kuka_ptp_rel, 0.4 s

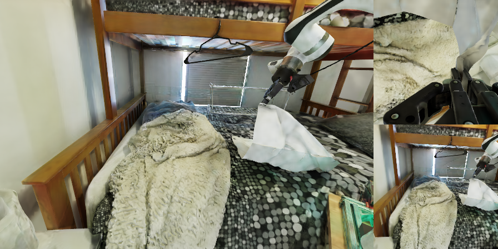R joints 27 -5 -69 -121 32 103 -79, 440 -222 333, 23 57 -79, -48 77 42, 9. Camera 262 555 480, 58 -74 -35, -77 -63 4

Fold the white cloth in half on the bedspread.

PTP_REL {A1 -17.98, A2 16.26, A3 9.51, A4 13.59, A5 9.68, A6 -13.09, A7 -4.52}
GRIP(0.0)
